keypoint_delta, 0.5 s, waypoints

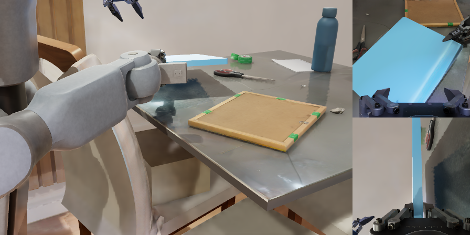R -33 230 981, 15 14 98, 4 99 -15, 16. L -137 132 1187, 52 75 -41, -61 0 -79, 92. Camera 319, 0 36 93, 100 0 0

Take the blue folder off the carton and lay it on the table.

R499525510499518498497486502 L501499500495502497501502503
